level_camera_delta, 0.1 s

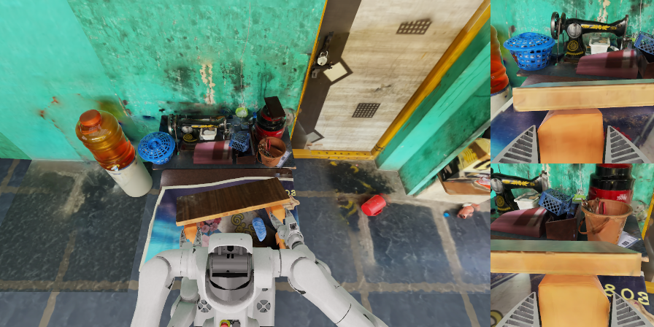R 206 1307 482, -22 51 83, 97 0 26, 75. L -235 1316 384, -15 44 89, 99 0 17, 69. Camera 1507, 2 86 51, 100 -3 0

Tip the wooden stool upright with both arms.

R504510486498500499495 L505512485496500499495
